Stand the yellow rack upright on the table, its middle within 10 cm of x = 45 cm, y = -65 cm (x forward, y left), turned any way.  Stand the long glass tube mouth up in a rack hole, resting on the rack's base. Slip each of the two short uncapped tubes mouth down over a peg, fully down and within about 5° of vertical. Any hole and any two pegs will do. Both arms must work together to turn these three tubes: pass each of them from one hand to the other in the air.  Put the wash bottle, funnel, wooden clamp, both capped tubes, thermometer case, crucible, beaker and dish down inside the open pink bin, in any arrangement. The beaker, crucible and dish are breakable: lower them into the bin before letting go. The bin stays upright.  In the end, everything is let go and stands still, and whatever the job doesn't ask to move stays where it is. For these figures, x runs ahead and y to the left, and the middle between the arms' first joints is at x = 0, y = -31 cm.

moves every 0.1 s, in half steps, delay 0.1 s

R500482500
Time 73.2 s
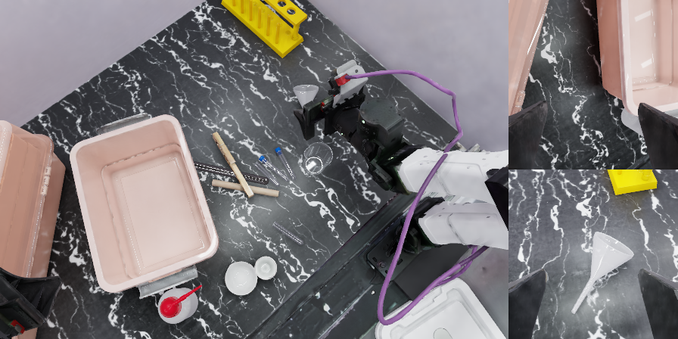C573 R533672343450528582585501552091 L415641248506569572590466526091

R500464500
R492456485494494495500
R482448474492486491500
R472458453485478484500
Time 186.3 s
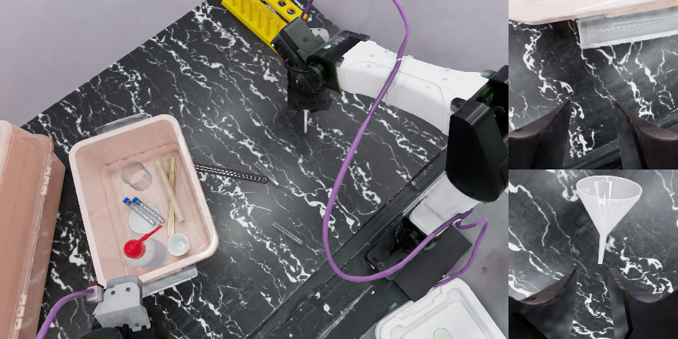C573 R529677340502593538600496503032 L456662230488583554598501521045

R514494515510504503500
R515492513509504502500
R515492513510504501500
R512488513510504501500
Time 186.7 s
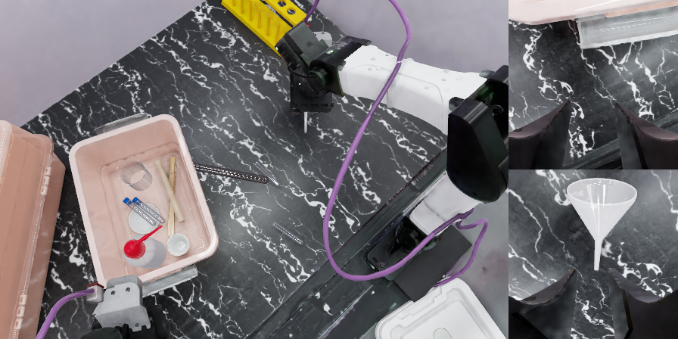C573 R531680341502592539600497501032 L456662230488583554598501521045

R511486512509504502500
R509482511507502501500
R508478509507502501500
R506478508507502501500
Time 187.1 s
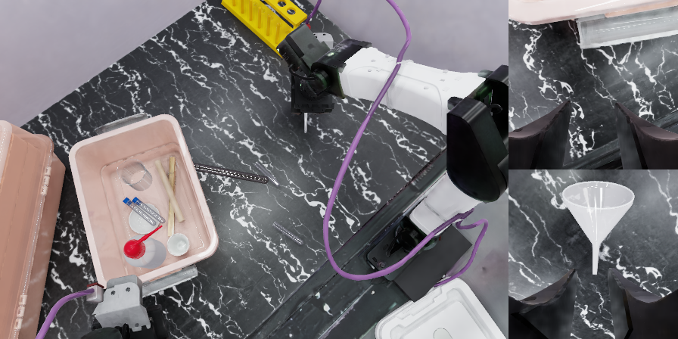C573 R531681341503592539600497501032 L456662230488583554598501521045

R506478508507502501500
R508480506506502500500
R506488505
R504496501
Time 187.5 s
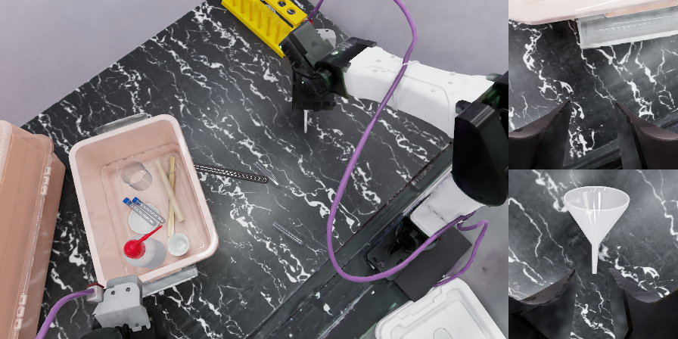C573 R532678342502591542600498500032 L456662230488583554598501521045

hold
hold
hold
R503520497498502499500
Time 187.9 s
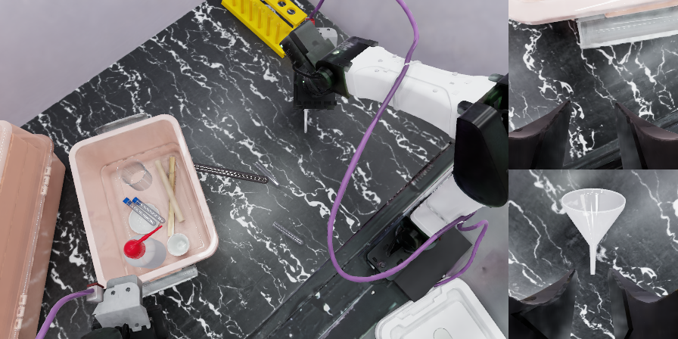C573 R532678343503590543600497499032 L456662230488583554598501521045

R504536495
R504538495499504502500
R501546496
R496542502
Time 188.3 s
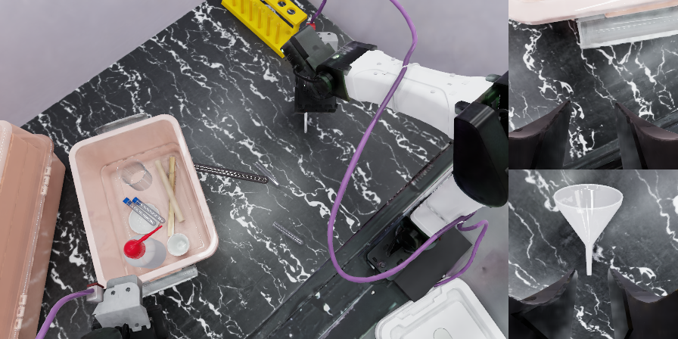C573 R533680341504591542600496499032 L456662230488583554598501521045

R493544505
R495540503
R497540500
R497540500
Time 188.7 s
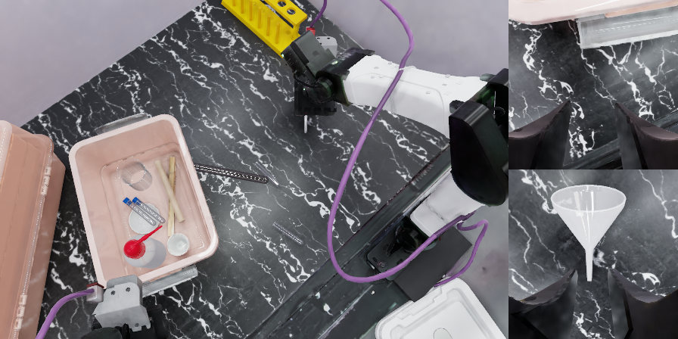C573 R533683342503590543600497499032 L456662230488583554598501521045

R497540500
R496544502
R495542503
R495536503
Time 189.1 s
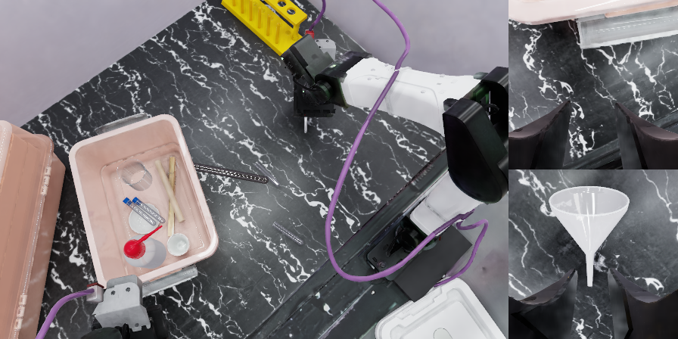C573 R533686342503590543600498499032 L456662230488583554598501521045

R496530502
R497526500
R498524499
R500526497
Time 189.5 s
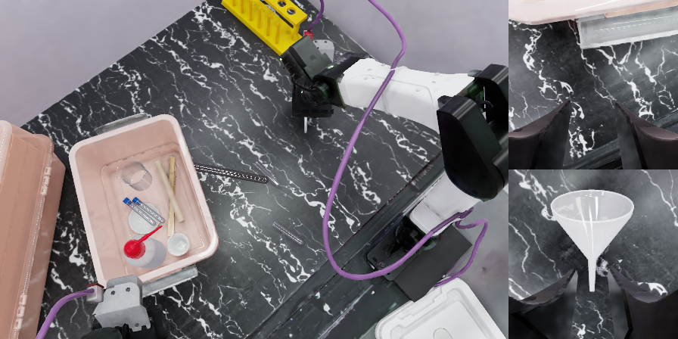C573 R532687343502590544600498499032 L456662230488583554598501521045

R501524496
R501516496
R500504500
R497498503
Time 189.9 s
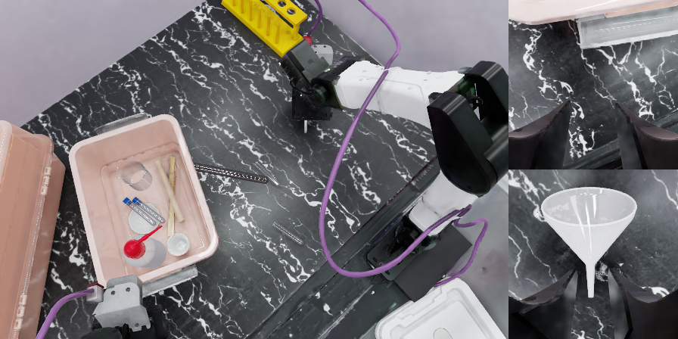C573 R533690342504591542600497498032 L456662230488583554598501521045

hold
hold
hold
hold
R498498499500500500469
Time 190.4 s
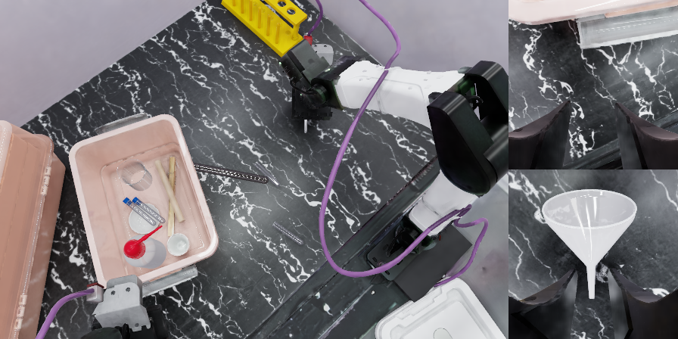C573 R533690343503591542600497497032 L456662230488583554598501521045

R498498499500500500469
R498498499500500500481
R498498499500500500495
R498498499500500500495
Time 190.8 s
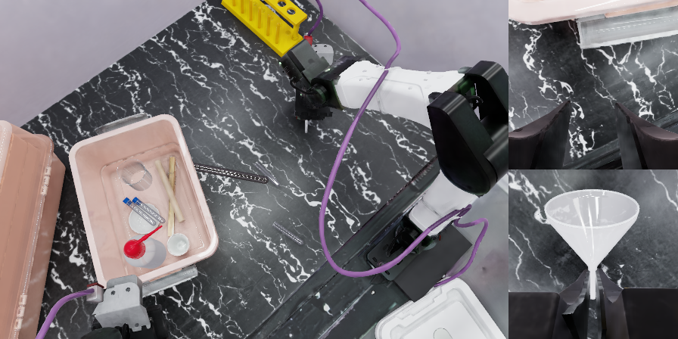C573 R533690343503591542600498497006 L456662230488583554598501521045

R498498499500500500496
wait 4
R498482499
R500466500
R480438493497496497495
R458412491494492498495
R419392478493486499495
R396394459488480498496
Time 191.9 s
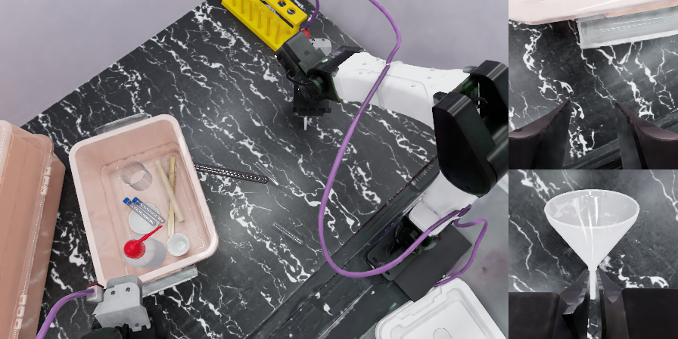C573 R529683343504591541600496499006 L456662230488583554598501521045

R394410433484478494495
R401430418481478489495
R412438409481478489495
R415434409485476493495
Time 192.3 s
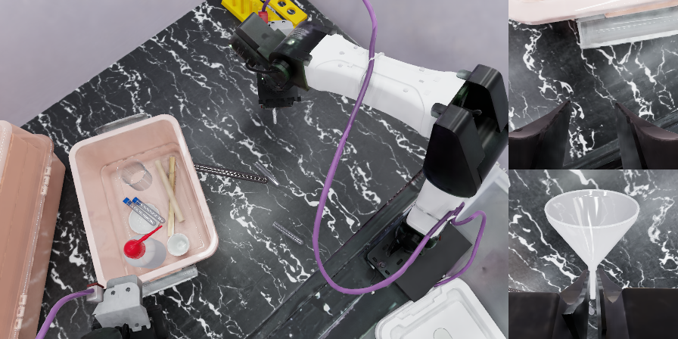C573 R509667337497592540599498512006 L456662230488583554598501521045

R413428410493476499495
R412426412497476503495
R423438421499478504495
R433452430499482504495
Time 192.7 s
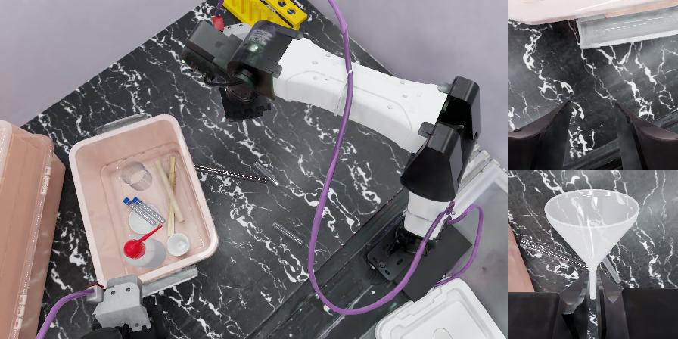C573 R491653322488592538596502527006 L456662230488583554598501521045

R444462439499486504495
R463476458500492503495
R457476455502490504496
R451474450503490505495
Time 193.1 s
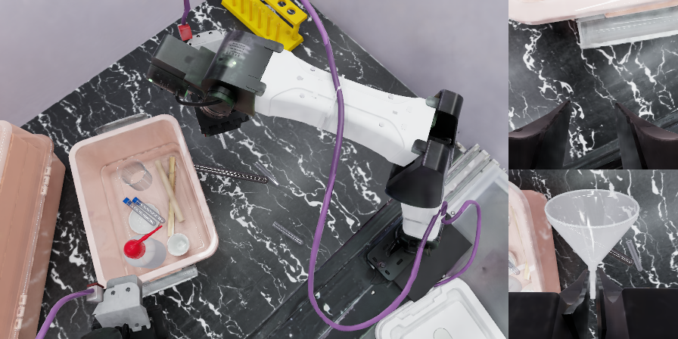C573 R483648315482591537594504534006 L456662230488583554598501521045

R437468444505486510495
R447474455506490508495
R450482457510488506495
R444488460513490506495
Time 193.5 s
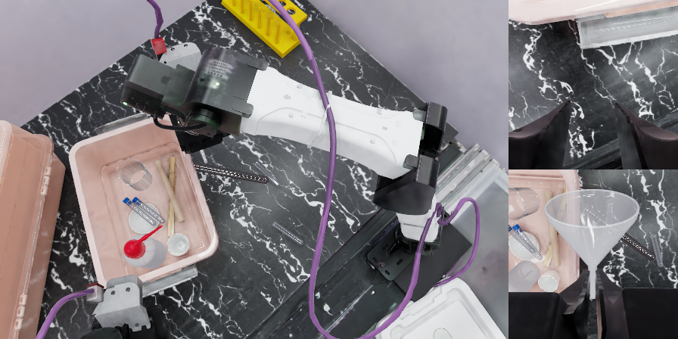C573 R475644307475590537591509540006 L456662230488583554598501521045

R431492457518486507495
R442494463516488506495
R448516466512494502495
R452534473511500499495
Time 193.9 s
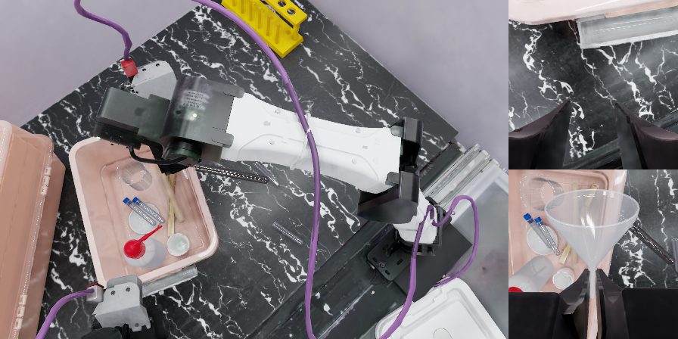C573 R466644299470587539588509547006 L456662230488583554598501521045

R447550470510502498495
R457544476508502497495
R465550473504506495495
R475552476502510494495
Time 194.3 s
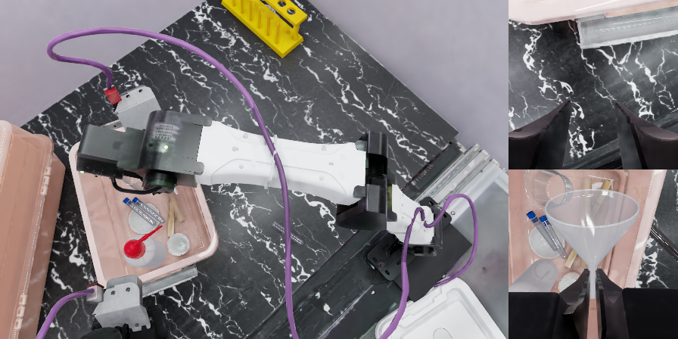C573 R459653293473587541588504548006 L456662230488583554598501521045

R485564477499516492495
R490556481499514492495
R495564478501514490495
R498562480501514490495
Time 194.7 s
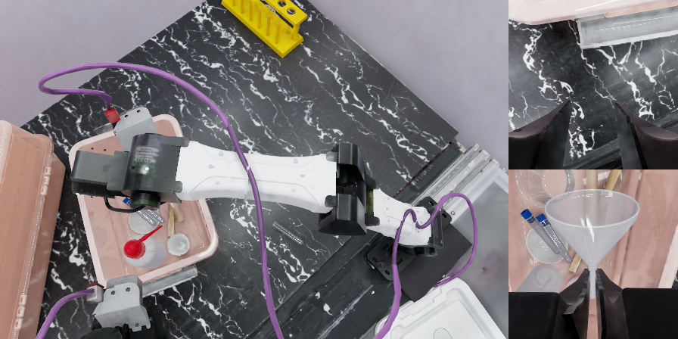C573 R458662290480589540590501543006 L456662230488583554598501521045

R500562482501514490495
R503558484501512490495
R505556491502508491495
R507546495502506494495
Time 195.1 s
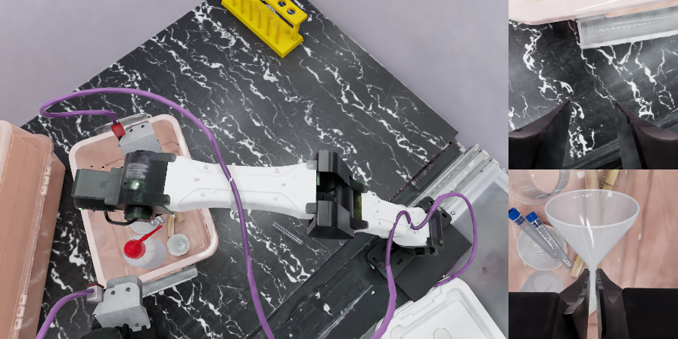C573 R457671288485591540593498537006 L456662230488583554598501521045

R505542497504504495495
R501536498
R496524499
R496522499
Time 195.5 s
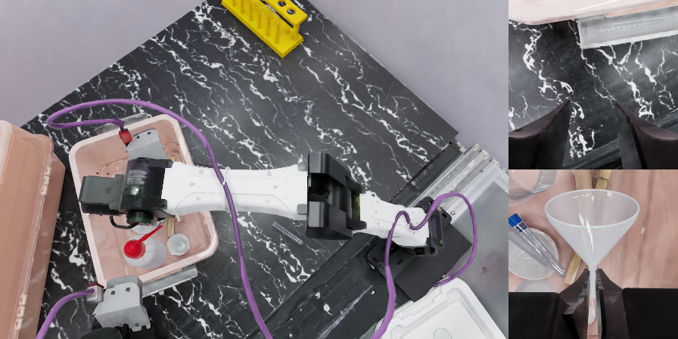C573 R459677287489591539594496535006 L456662230488583554598501521045

R496518499
R496518499
R498518499
R498512499
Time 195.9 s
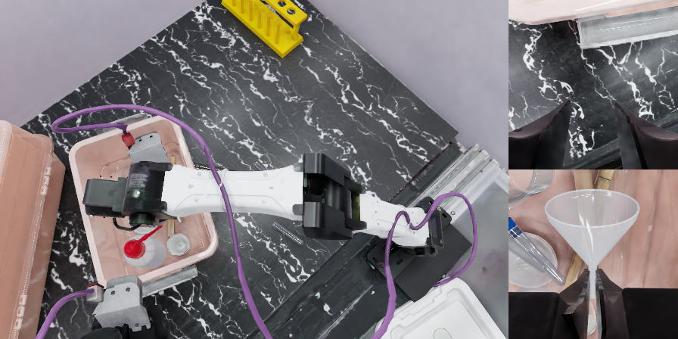C573 R458680287490591539594496535006 L456662230488583554598501521045

R498506499
hold
R504502498
R504502498
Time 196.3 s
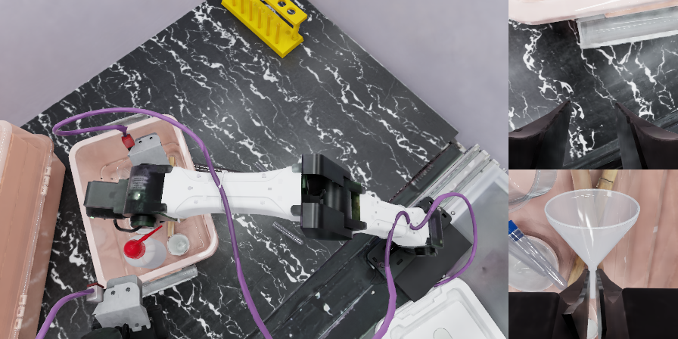C573 R458681287489591540594496535006 L456662230488583554598501521045

R504502498
R504502498
hold
hold
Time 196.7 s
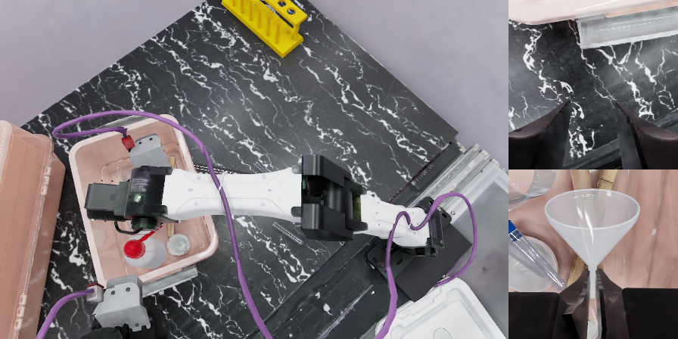C573 R458681287489590542594496535006 L456662230488583554598501521045

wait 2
R503494497
R501488498
R501488498
R501488498
R501488498497500500514
R501488498497500500514
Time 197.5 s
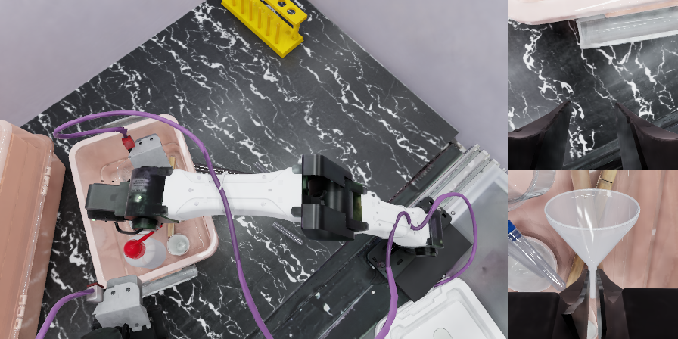C573 R458681287489590542594496535007 L456662230488583554598501521045

R500488497497500500513
R497488500
R494488500
R493492502
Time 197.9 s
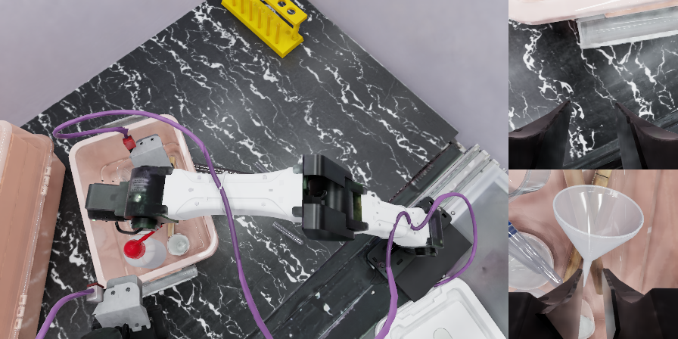C573 R459681287490591541593495535020 L456662230488583554598501521045

R494494500
R496494502
R496496502
hold
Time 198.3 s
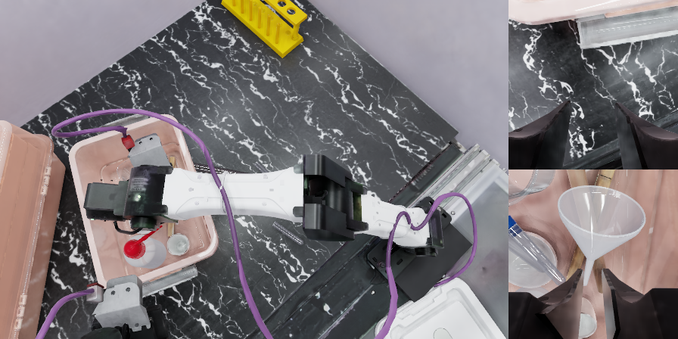C573 R458680287489591541593495535020 L456662230488583554598501521045

hold
R497478500
R497460500
R486428517505500510500
R481414534508498515500
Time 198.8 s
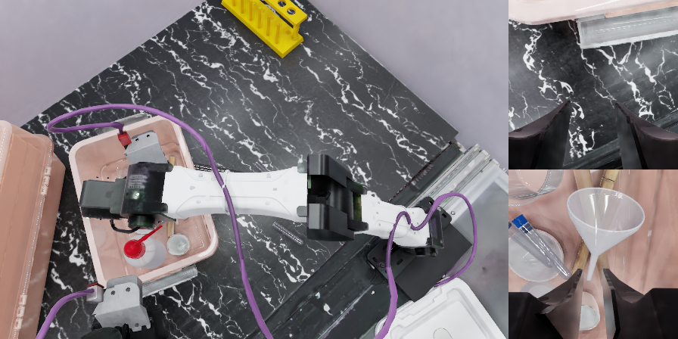C573 R456673287484590541594500535020 L456662230488583554598501521045

R482410561512496520500
R482402589515496526500
R491390618517494530500
R493374631518492534500
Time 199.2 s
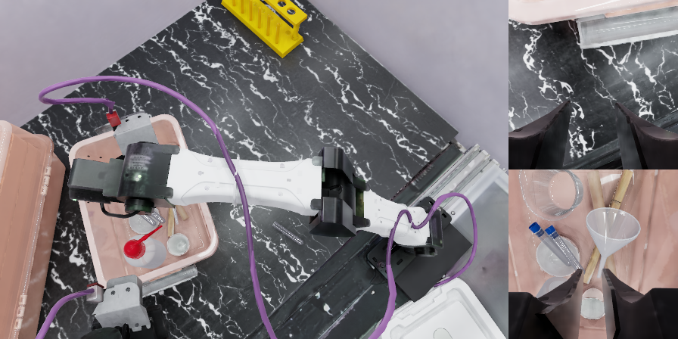C573 R453664293477587543593507536020 L456662230488583554598501521045

R505390620515488529500
R512418600513484519500
R516450582508482509500
R510478556505482504500
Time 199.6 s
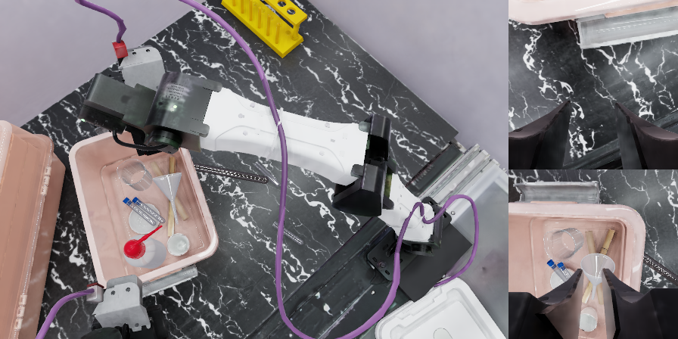C573 R455646312464580548591518537020 L456662230488583554598501521045

R514488557504482501540
R522484564504482501540
R529474574505480504533
R524472565506484505507
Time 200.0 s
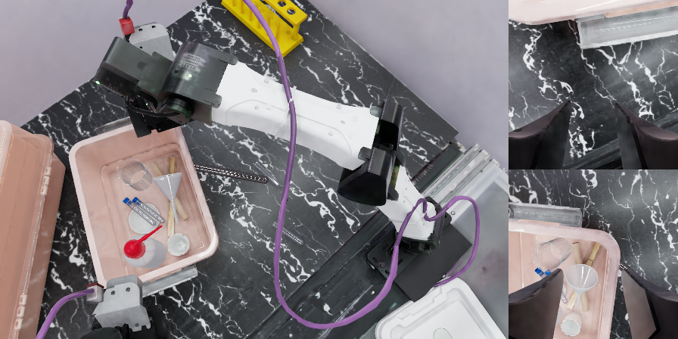C573 R459645321463581546589517543059 L456662230488583554598501521045

R525476569506484505500
R524484568507482504500
R526492575506480502500
R521494565506484502500
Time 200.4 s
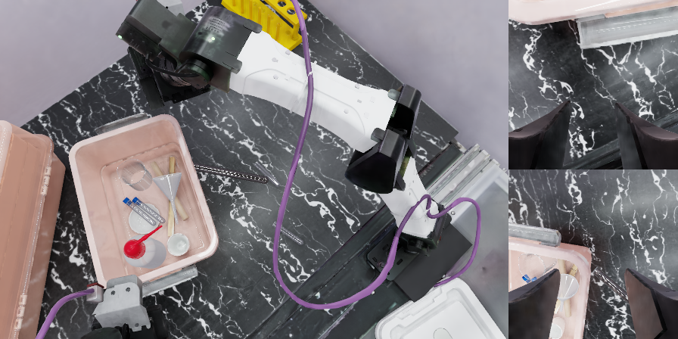C573 R465643333460580544587517547065 L456662230488583554598501521045

R524496570506486502500
R522498569507484504500
R523502578509482502500
R518504568509484502500
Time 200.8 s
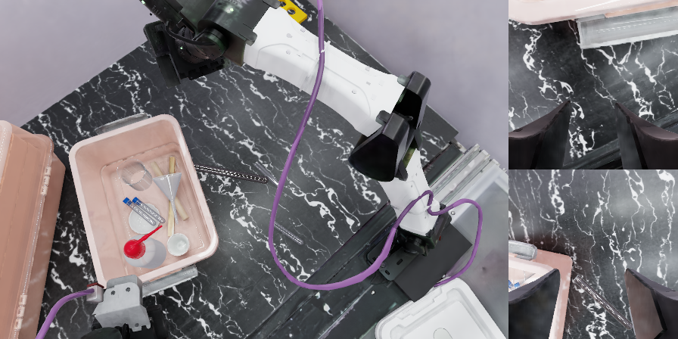C573 R470642342459580544585516550065 L456662230488583554598501521045

R521510571509486502500
R520516572509484502500
R523522580509484502500
R518524571507486501500
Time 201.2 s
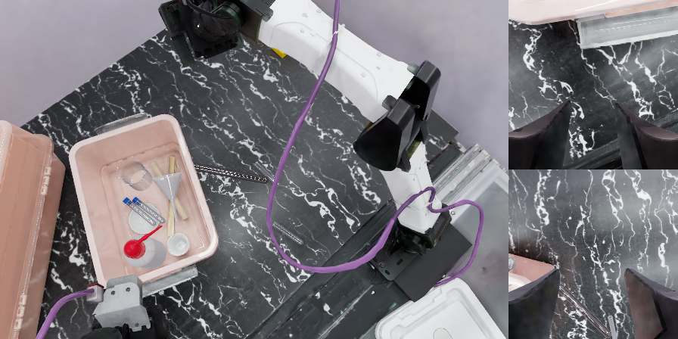C573 R475642352457579544583515553065 L456662230488583554598501521045

R523532575507486501500
R521542573506484500500
R522548582508484499500
R518552571507486498500
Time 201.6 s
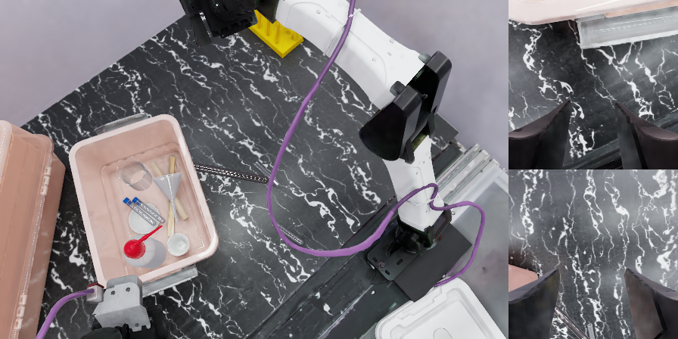C573 R481641362455577545581514557065 L456662230488583554598501521045

R523558575507486498500
R524560576507484498500
R529562583508484499500
R524558573507486501500
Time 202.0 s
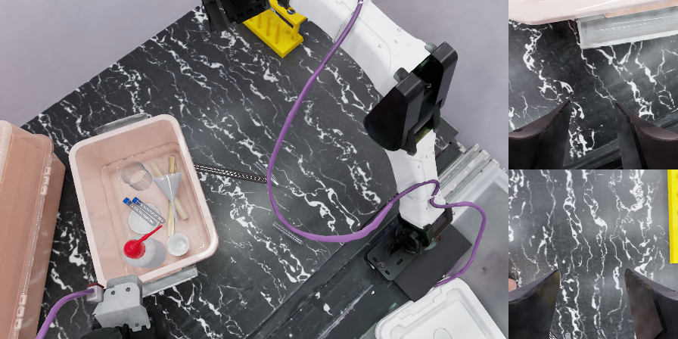C573 R487643372454576547580512559065 L456662230488583554598501521045

R527558573510486501500
R526554575512484502500
R531554581513484503500
R526550572512486502500
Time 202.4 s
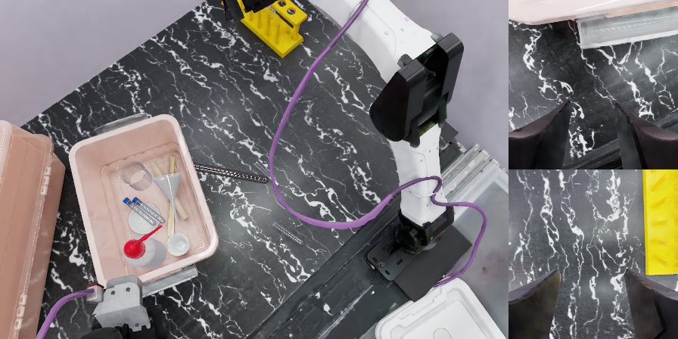C573 R494646382452573548578510562065 L456662230488583554598501521045

R530550576513488500500
R530550576513486500500
R532550583513486500500
R527544573513488500500
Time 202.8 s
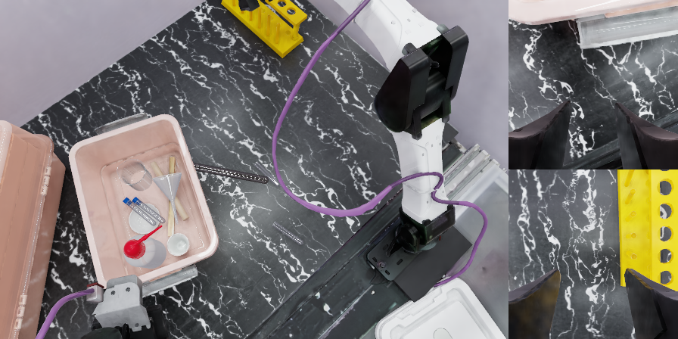C573 R501649391451571550576507565065 L456662230488583554598501521045

R530534576513490500500
R524520573517490501500
R518510571519488503500
R519514567516490500500
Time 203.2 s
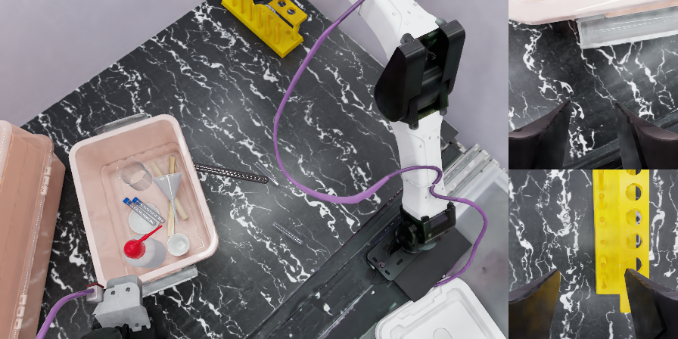C573 R508652400451570552575504566065 L456662230488583554598501521045

R516518558513492500500
R511528546508492499500
R507540529504492498500
R503542524503492500500
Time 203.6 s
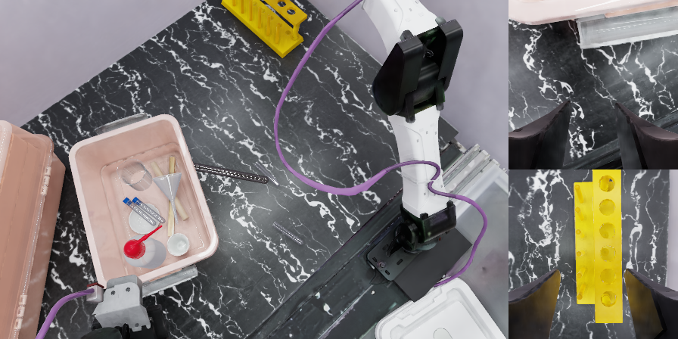C573 R511652407451567555575500566065 L456662230488583554598501521045

R503540524503494500500
R504542527504494501500
R505548528504496501500
R505552528
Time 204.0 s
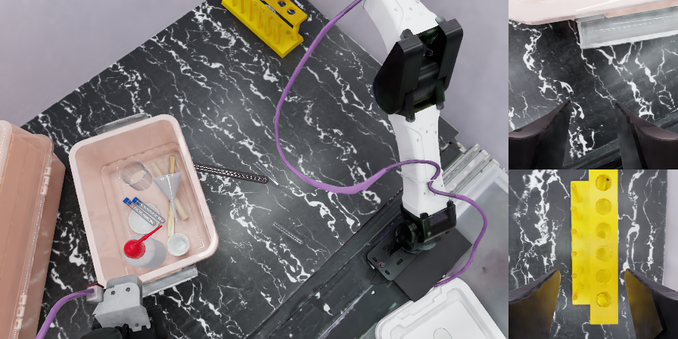C573 R512652408450567555574499567065 L456662230488583554598501521045

R503552524
R500544521
R497540519502494501500
R496542517500494500500
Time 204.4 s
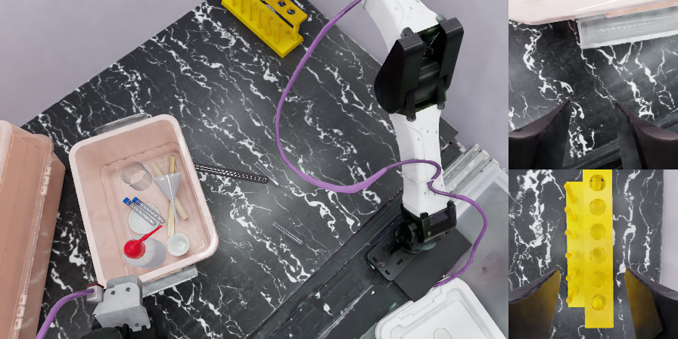C573 R513654409451566556574499567065 L456662230488583554598501521045

R497542516
R499540517
R498530514
R498512512
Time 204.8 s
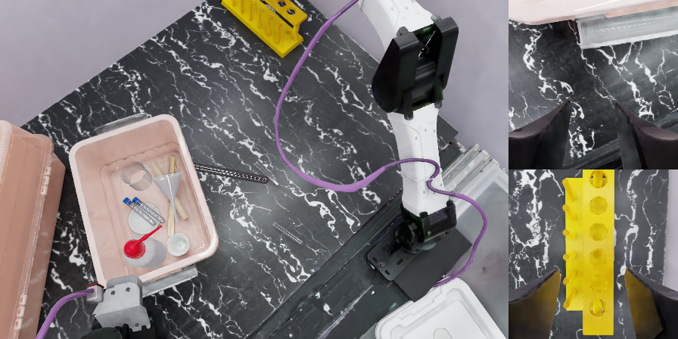C573 R513658410450567554573500568065 L456662230488583554598501521045

R498498506
R497494503
hold
hold
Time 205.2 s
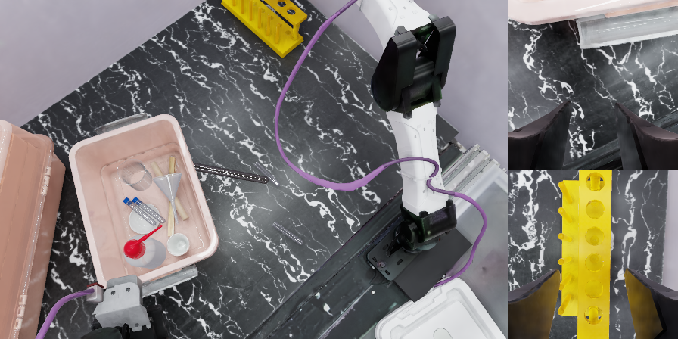C573 R513659412449566555573499569065 L456662230488583554598501521045

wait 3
R500518500500502500491
R500532503500504500491
R500534503500504500493
R500522503
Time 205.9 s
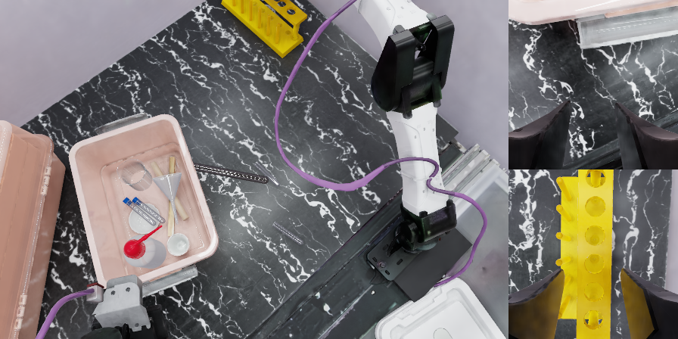C573 R513664411449567554573500569056 L456662230488583554598501521045

R498506509506504502500
R498508509506504502500
R500500506504504501500
R499498504504504501500
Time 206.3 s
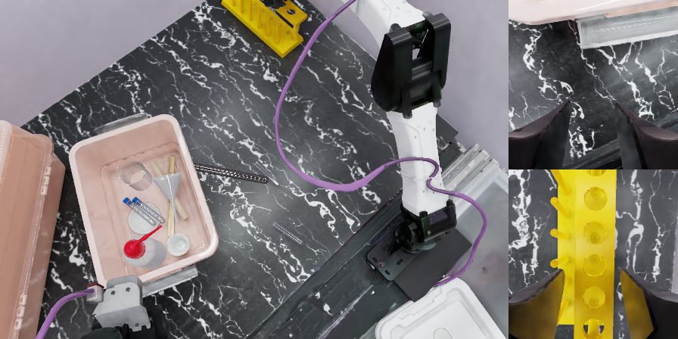C573 R513668412449567554573500569056 L456662230488583554598501521045

R499498504
R500504503
R502506501
R502508501
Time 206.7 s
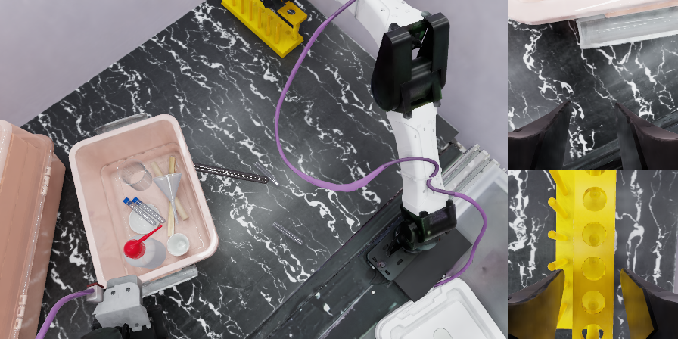C573 R512670412449567554573499569056 L456662230488583554598501521045

hold
R502496501
R500490503
R500488503
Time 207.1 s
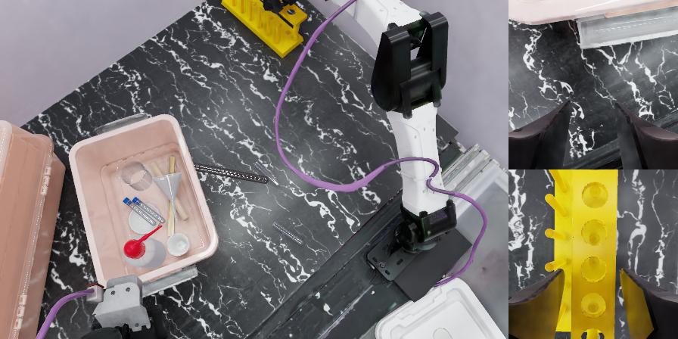C573 R513672412449567554573499569056 L456662230488583554598501521045

R500490500
R500490500
R500490497
R498488499
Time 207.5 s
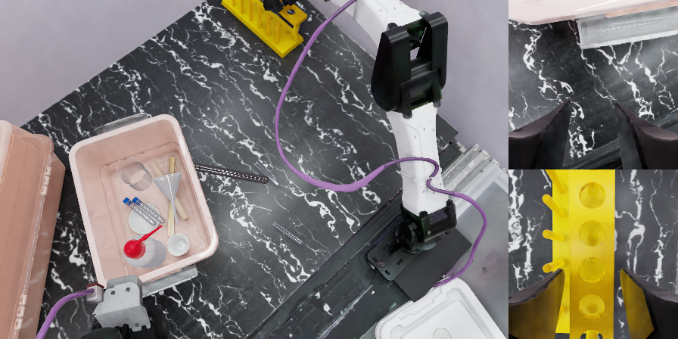C573 R513672412450567555573499568056 L456662230488583554598501521045

R498488499
R498484499
R498484499
R498484499
R500486500
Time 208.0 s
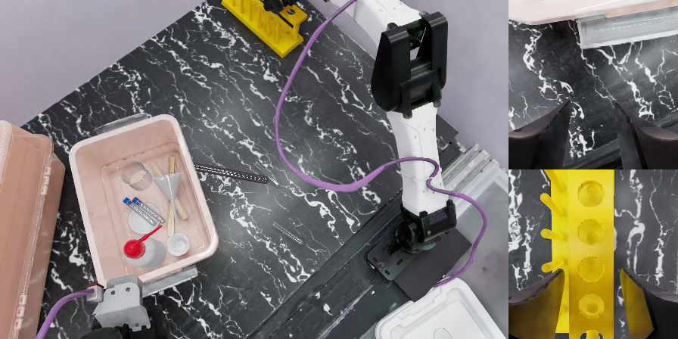C573 R513672412450567555574499567056 L456662230488583554598501521045

R500488500
R500494500
hold
hold
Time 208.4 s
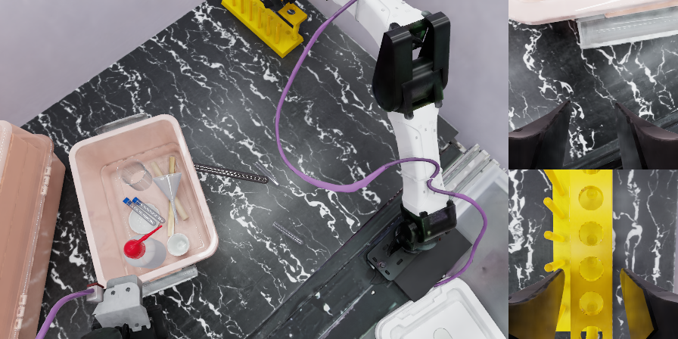C573 R513670412450566556574499567056 L456662230488583554598501521045

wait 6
R500502500
R500500500
R500500500500500500471
R500500500500500500471
R500500500500500500480
